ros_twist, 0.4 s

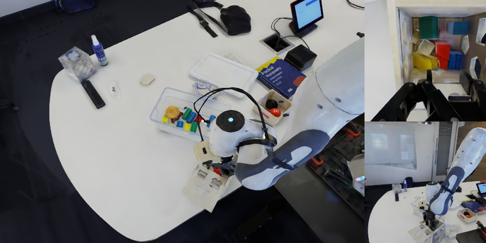R 319 424 130, 0 1 -100, -90 -43 0, 48. Camera 122 690 968, 45 -28 -85, -55 -84 -1

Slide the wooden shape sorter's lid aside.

twist: {linear: {x: 0.000, y: 0.000, z: 0.001}, angular: {x: -0.01, y: 0.00, z: 0.00}}
gripper: {position: 0.048}
